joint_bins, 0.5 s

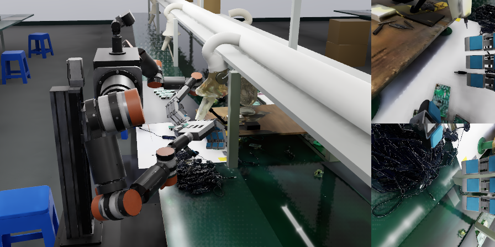R joints 102 -66 37 109 -66 -8 -103, 331 -194 133, 25 4 -97, -94 -24 -25, 53, tips -100 -59 140, -108 -125 141, -84 -144 139, -57 -160 136. L joints -127 -48 -60 65 -114 -123 -33, 339 387 69, 60 -27 -76, -33 -94 7, 65, tips -102 58 140, -114 138 143, -85 152 141, -54 162 136. Camera 42 -1768 838, 13 93 -34, 99 -14 0

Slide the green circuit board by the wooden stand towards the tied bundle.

145 133 106 128 124 126 139 97 128 128 128 128 128 128 128 128 128 128 128 128 126 129 133 127 125 130 129 114 128 128 128 128 128 128 128 128 128 128 128 128
